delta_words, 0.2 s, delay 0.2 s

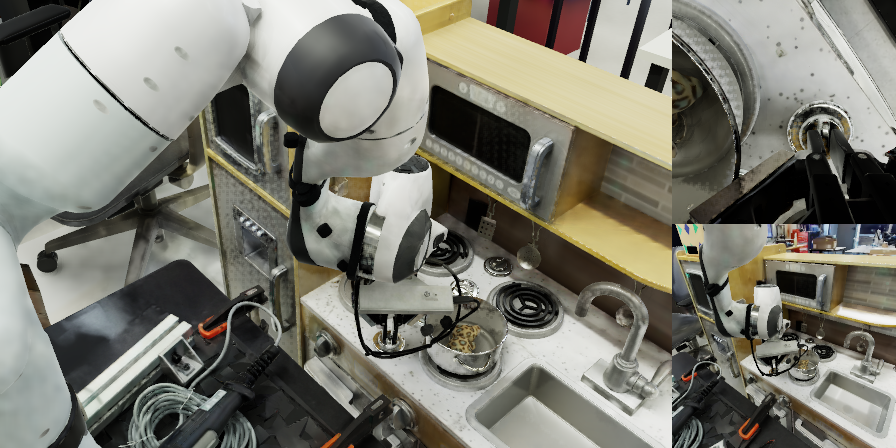R 88 864 775, -1 100 1, -100 -1 -1, 10. Camera 958, 0 63 77, 100 0 0

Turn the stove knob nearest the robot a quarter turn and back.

R left 1 up 2 tipnear 1 cw 31 close 10
